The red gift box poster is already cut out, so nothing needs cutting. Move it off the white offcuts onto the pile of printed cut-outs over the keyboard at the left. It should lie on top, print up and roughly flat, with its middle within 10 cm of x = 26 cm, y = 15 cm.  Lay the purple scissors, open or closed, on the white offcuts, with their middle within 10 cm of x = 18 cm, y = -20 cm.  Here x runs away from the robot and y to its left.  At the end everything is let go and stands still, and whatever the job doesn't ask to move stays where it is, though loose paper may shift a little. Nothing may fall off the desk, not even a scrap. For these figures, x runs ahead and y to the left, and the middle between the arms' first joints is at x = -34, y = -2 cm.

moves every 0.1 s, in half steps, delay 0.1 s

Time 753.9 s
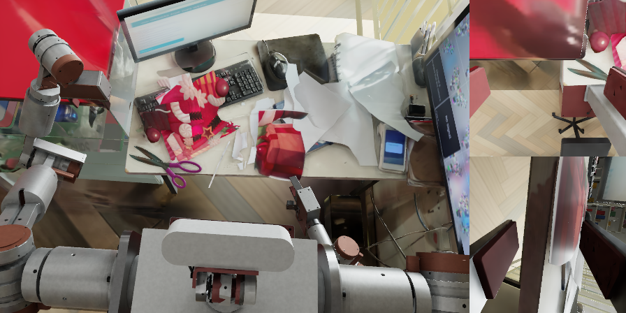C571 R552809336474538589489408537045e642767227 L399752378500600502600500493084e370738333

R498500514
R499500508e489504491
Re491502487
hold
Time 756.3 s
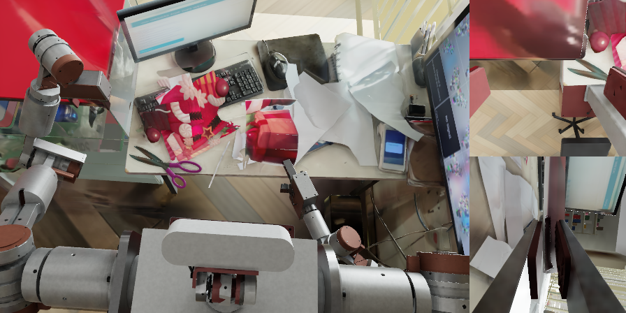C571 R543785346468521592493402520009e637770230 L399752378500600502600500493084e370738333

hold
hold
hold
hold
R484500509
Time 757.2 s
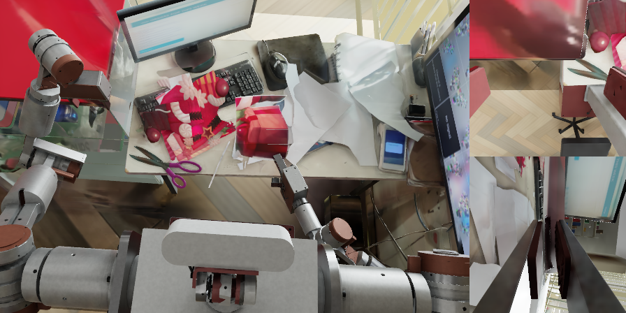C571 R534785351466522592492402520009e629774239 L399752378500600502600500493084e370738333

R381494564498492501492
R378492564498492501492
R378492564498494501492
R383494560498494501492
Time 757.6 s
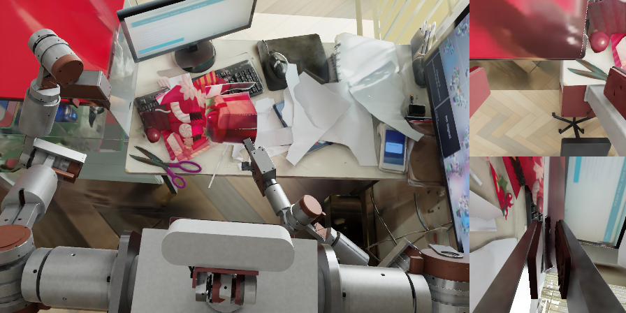C571 R510785364462523589491403521009e610778256 L399752378500600502600500493084e370738333

R383494560497492500492
R397510548492494496492
R418526533485496493492
R442542511476496490492
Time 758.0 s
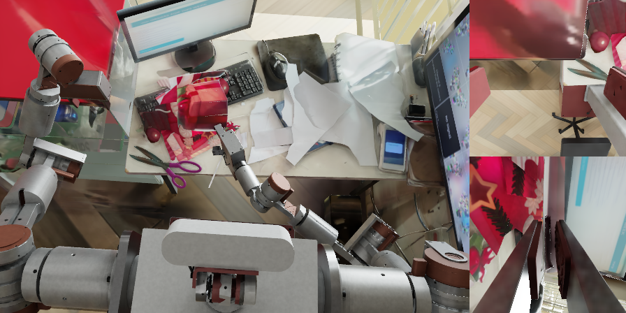C571 R487787376458529586487404526009e591776272 L399752378500600502600500493084e370738333

R462556495471498486492e451486525
R479552491475500488492e460492509
R486542490481500494492
R494530495489500495492
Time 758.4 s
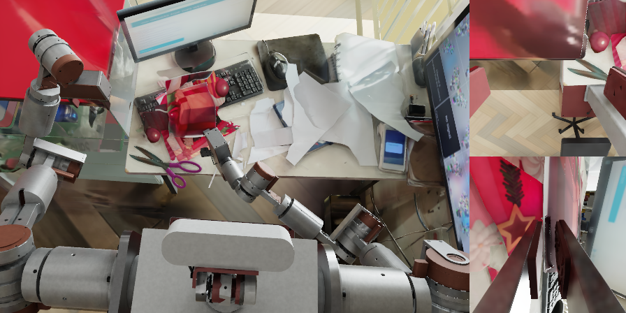C571 R480798375461548579479412543009e582774278 L399752378500600502600500493084e370738333

R498514497495500496492
R500506497
hold
hold
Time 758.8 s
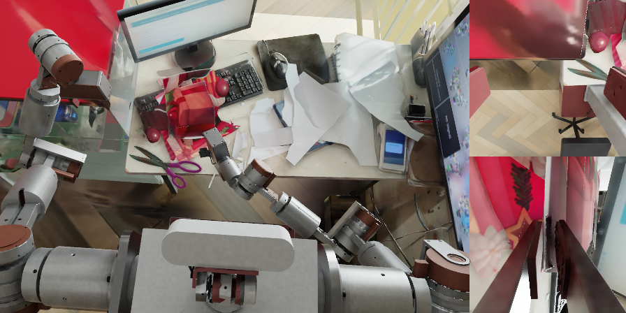C571 R479800375462551577478414546009e580773279 L399752378500600502600500493084e370738333

hold
R500500497500500500540
R502498496500500500540
R505492487500500500532
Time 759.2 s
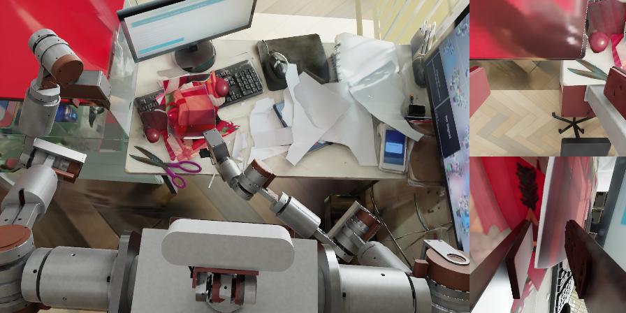C571 R479800375462552577477414546034e580773278 L399752378500600502600500493084e370738333

R511486480500500500510
R513474466495502503500
R514464454492504506500
R499462447480510514500
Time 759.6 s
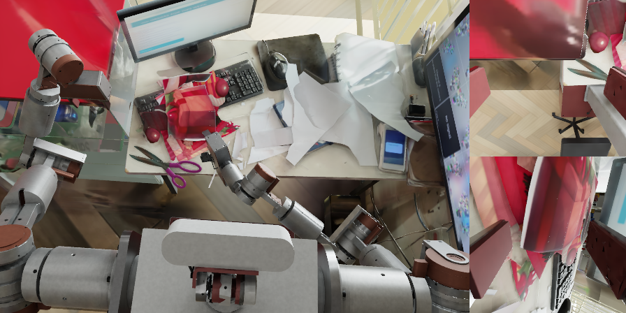C571 R481796369462553576478415548055e581774276 L399752378500600502600500493084e370738333

R483466444471514521500
R458478454461518525500
R439492462455520529500
R427500466453522531500
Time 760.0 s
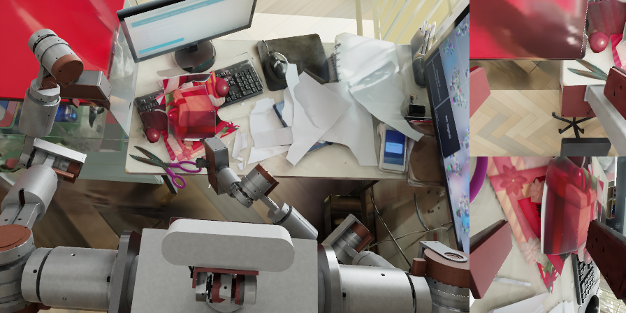C571 R476791359461564566497427569055e572773271 L399752378500600502600500493084e370738333

R427506469455522529500e437472515
R425504470453520531500e451472527
R428504475455520529500
R433502474459520529500
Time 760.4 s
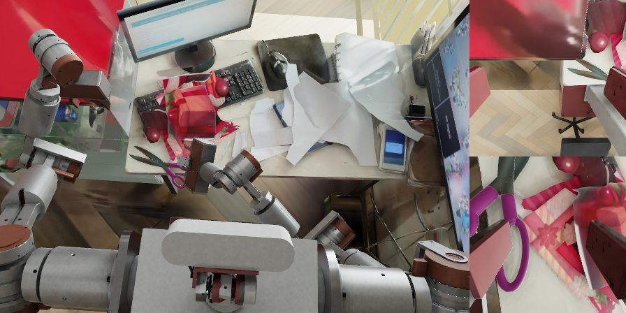C571 R461793352455575548523458588055e558768273 L399752378500600502600500493084e370738333

R434502473461518528500e473478524
R453502482471512518500e497486541
R474500494482506510500
R488500496492504506500
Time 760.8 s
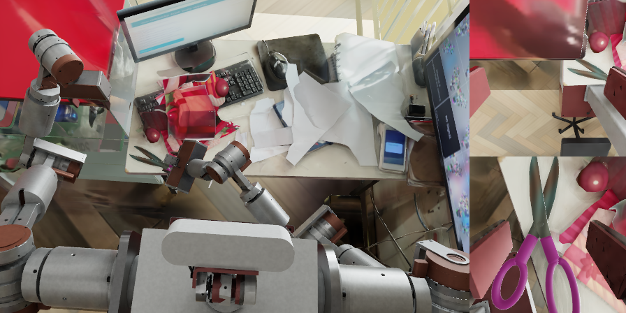C571 R450794347447578534538486592055e552764276 L399752378500600502600500493084e370738333

Re506500508
Re507500510
hold
hold
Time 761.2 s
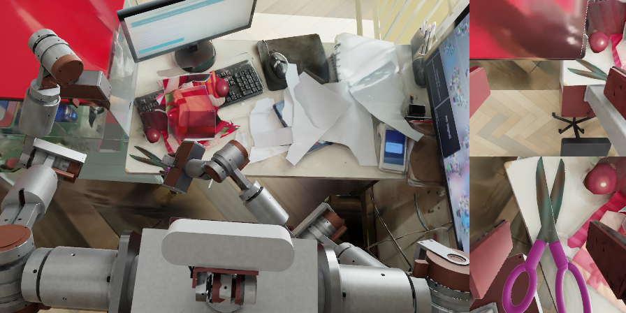C571 R448793346445577532539489592055e551764277 L399752378500600502600500493084e370738333

hold
R500508503
R498514504500502500500
R496530508500506500500
R494542509500508500500e523502526
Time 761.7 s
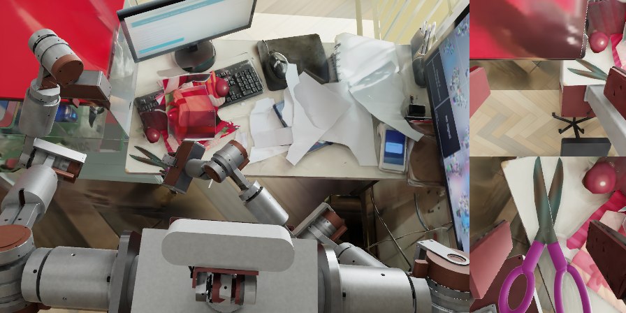C571 R448795348446577533540489591055e552764277 L399752378500600502600500493084e370738333

R495546506e527502532
R500544510500502500500
R500536503
R500526500
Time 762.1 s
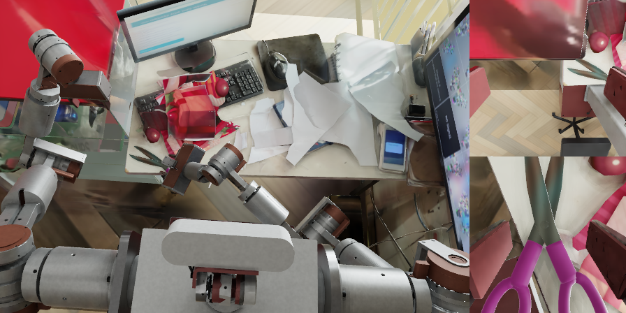C571 R446804349447577535543490590055e555764281 L399752378500600502600500493084e370738333

R500518500e518500522
R500512500e521498529
R501504504
hold
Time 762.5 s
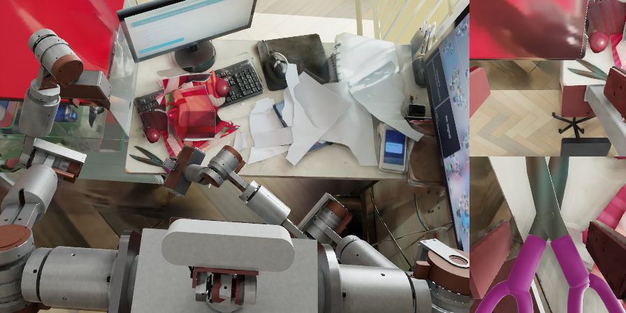C571 R446808349447577534543490590055e557764283 L399752378500600502600500493084e370738333

hold
hold
R501500502500502500460
R501500502500502500460
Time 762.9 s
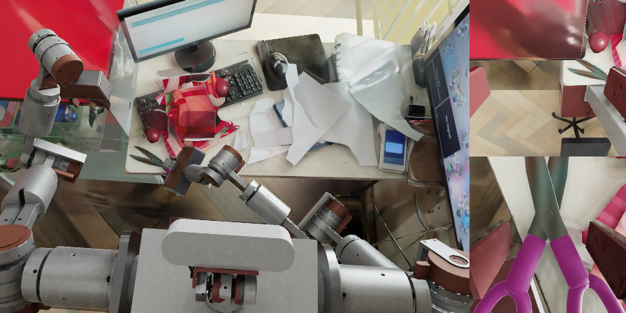C571 R446808349447577535544490589046e558764283 L399752378500600502600500493084e370738333

R500500500500500500462
R500500500500500500467
R500500500500500500467
R500500500500500500467
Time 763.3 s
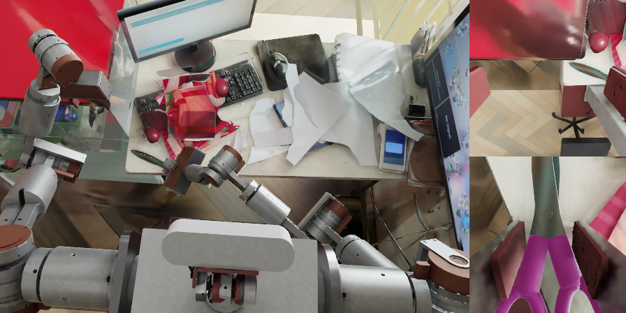C571 R446808349447577535544490589034e558764283 L399752378500600502600500493084e370738333

R500492500
R502486499
R508468501
R515452504e519492533
R524444510e528492544
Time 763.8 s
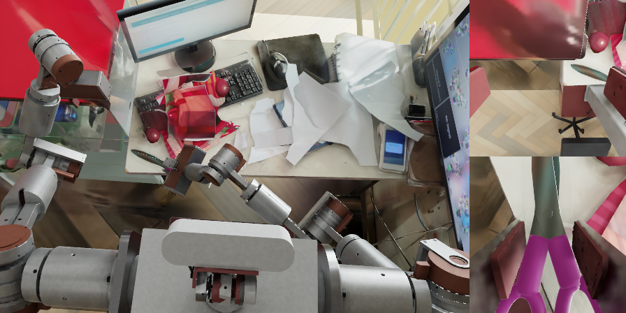C571 R448804349447577534544490589034e558764285 L399752378500600502600500493084e370738333

R534442513
R528458512
R521472509
R512488504e517496520
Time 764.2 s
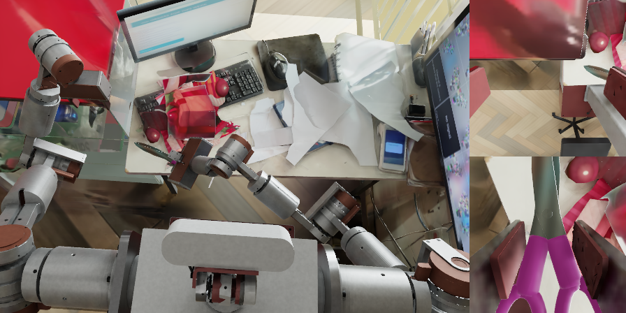C571 R453794351447577535544490589034e563763291 L399752378500600502600500493084e370738333

R504498502e512496516
hold
hold
hold
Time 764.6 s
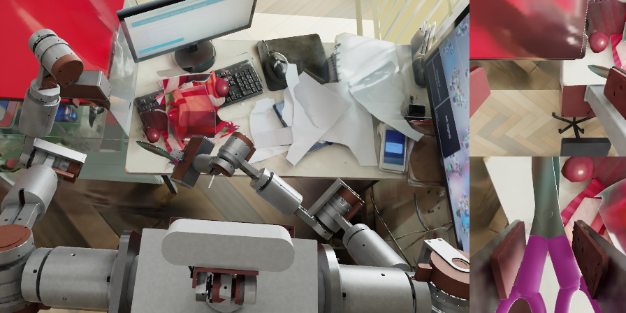C571 R454793351447578535544490589034e565762293 L399752378500600502600500493084e370738333

R515498504
R529496509
R560496519500502497490
R588494528e573506524
R607494534e590506527
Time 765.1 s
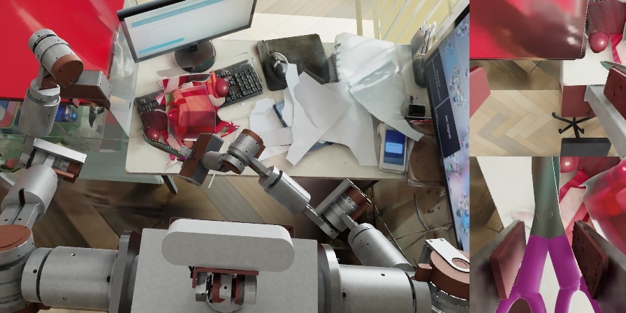C571 R464792354448578535544490589034e572763294 L399752378500600502600500493084e370738333

R621490540499502498490
R625496539498504497490
R624502540
R620504538499502496490
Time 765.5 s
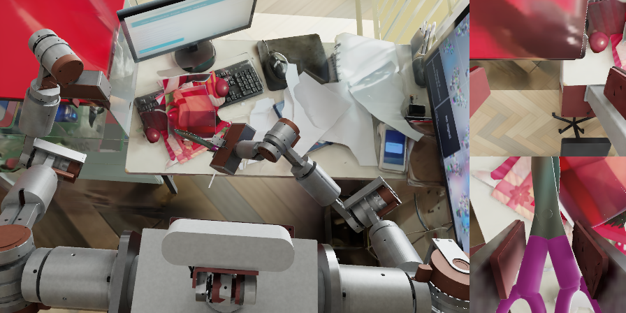C571 R492790362449579535545490589034e594764298 L399752378500600502600500493084e370738333

R622506539
R625506539499502498490
R625508539498504497490
R624508537e572496484
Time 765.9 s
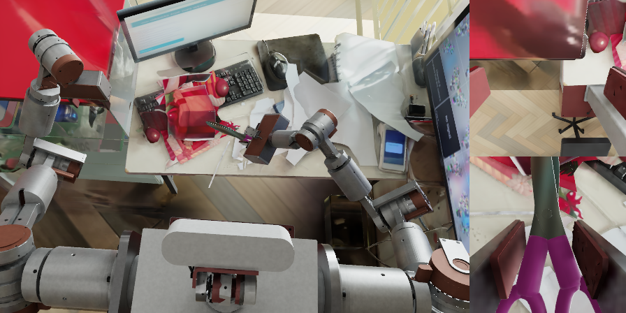C571 R514791370451580535546490588034e610764297 L399752378500600502600500493084e370738333

R621508537500502497490e567494480
R609516533
R597524530499502498490
R568538520
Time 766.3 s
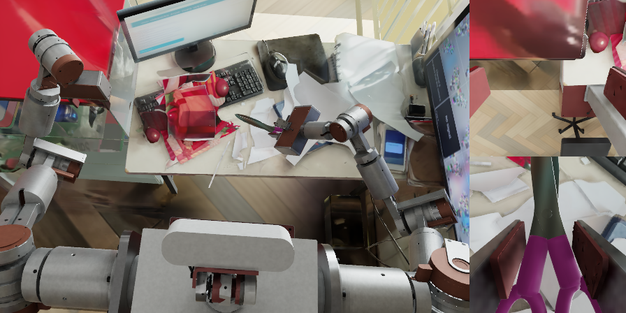C571 R538793377453581535546489588034e624763294 L399752378500600502600500493084e370738333

R546548514
R525544507
R512540504
R503526500
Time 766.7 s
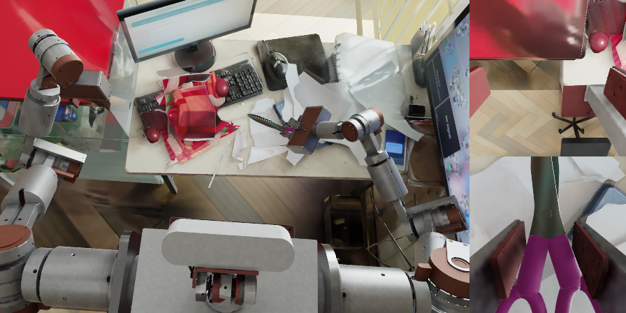C571 R547802380453581536547489588034e629763290 L399752378500600502600500493084e370738333

R500512500
R499506498
hold
hold
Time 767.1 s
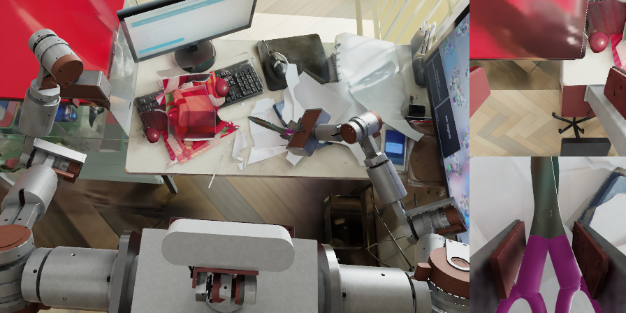C571 R547805380453581535547489588034e629764289 L399752378500600502600500493084e370738333

hold
R500500500499502498514
R501500502499502498513
R501500502500500500508
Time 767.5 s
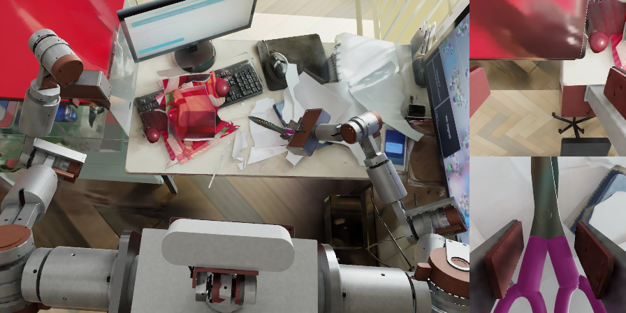C571 R548805380454581535548489587042e629764289 L399752378500600502600500493084e370738333

hold
hold
hold
R500492500
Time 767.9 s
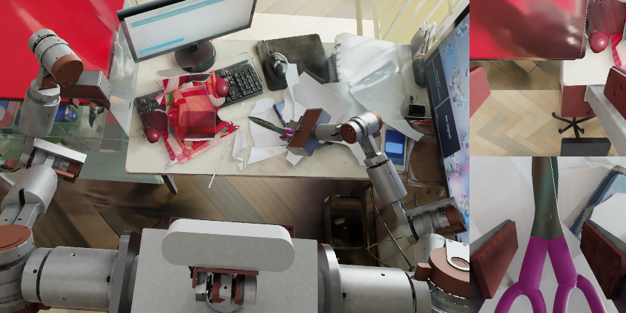C571 R548805380454581535548489587046e629763289 L399752378500600502600500493084e370738333

R502484499
R505468497
R508456494
R518438487
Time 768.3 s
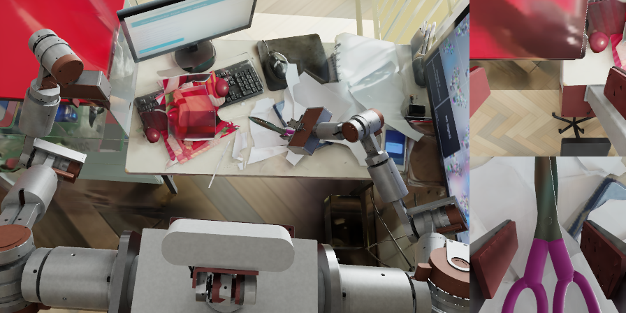C571 R548800379454582535547489587046e630762290 L399752378500600502600500493084e370738333

R526426482
R531428481
R534432479
R526452484
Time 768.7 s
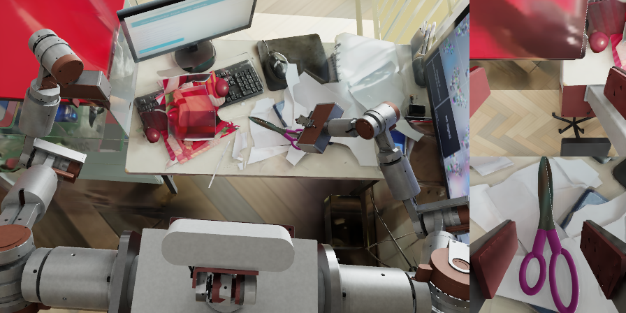C571 R554784375454581535547489587046e635759292 L399752378500600502600500493084e370738333

R516470491
R507486495
R502498499
hold
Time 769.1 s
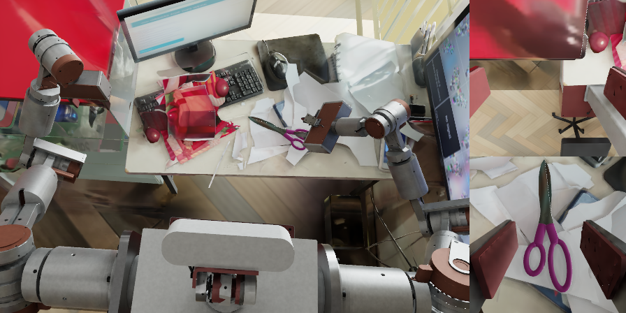C571 R556780373454581535547489587046e637757292 L399752378500600502600500493084e370738333

hold
hold
hold
hold
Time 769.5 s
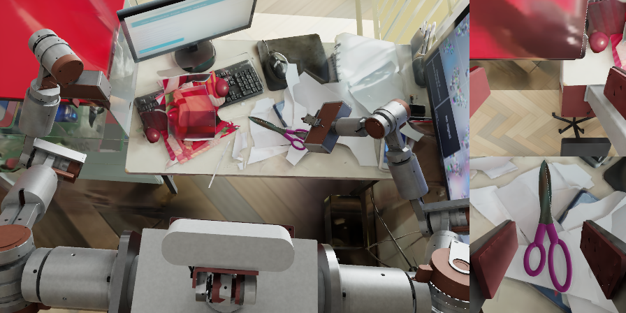C571 R556780373454581535547489587046e637757292 L399752378500600502600500493084e370738333

hold
hold
hold
hold
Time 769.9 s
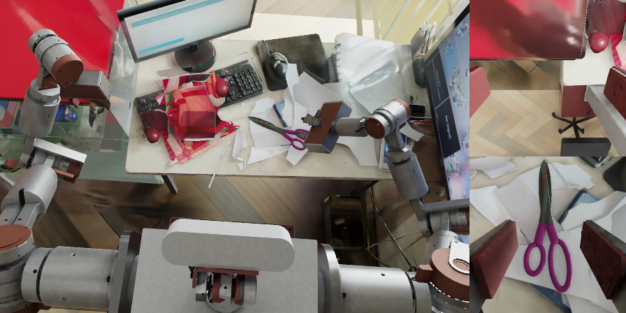C571 R556780373454581535547489587046e637757292 L399752378500600502600500493084e370738333

hold
hold
hold
hold
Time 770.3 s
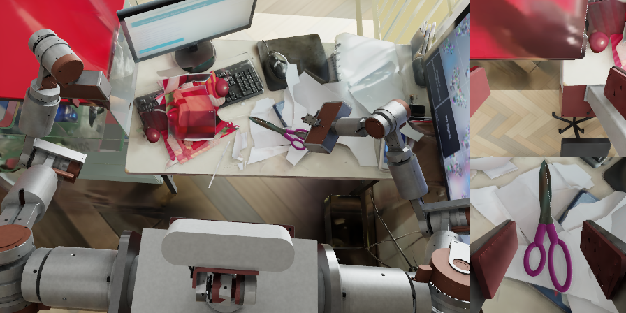C571 R556780373454581535547489587046e637757292 L399752378500600502600500493084e370738333

hold
hold
hold
hold
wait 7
done
